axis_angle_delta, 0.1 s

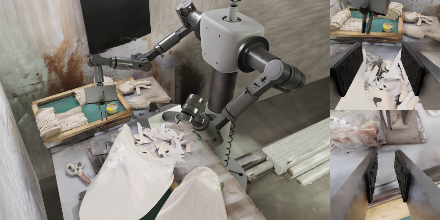R 646 -145 119, 14 55 -82, 98 -22 1, 19. L 507 117 287, 16 -87 -47, -98 -18 0, 44. Camera 904 1137 1126, -35 -72 -60, -90 43 0

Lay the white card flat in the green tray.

right position: 1.8 4.2 -1.1; rotation: 0.86 -0.46 0.23 8.8; gripper: 1.8
left position: 0.0 0.0 0.0; rotation: 0.15 0.06 0.99 0.1; gripper: 4.3
